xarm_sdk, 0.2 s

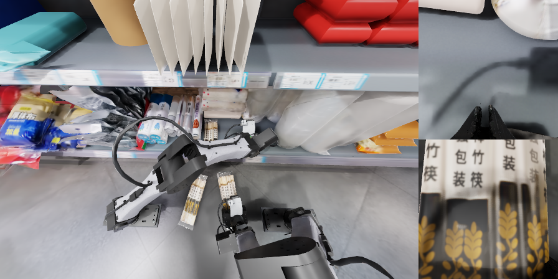R 39 -104 41, 56 10 -82, 17 -99 -1, 68. L 374 -167 205, 76 -7 -64, 0 -99 11, 9. Camera 36 5 740, 50 2 -87, 3 -100 0
right.set_servo_cartesian([39.1, -104.0, 40.9, -179.6, -34.6, 9.6])
right.set_gripper_position(616)
left.set_servo_cartesian([373.8, -167.0, 204.6, 170.6, -49.4, 7.3])
left.set_gripper_position(80)

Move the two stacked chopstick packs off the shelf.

right.set_servo_cartesian([39.0, -103.9, 40.9, -179.5, -34.6, 9.5])
right.set_gripper_position(244)
left.set_servo_cartesian([374.3, -168.0, 213.6, 169.6, -49.8, 8.0])
left.set_gripper_position(4)
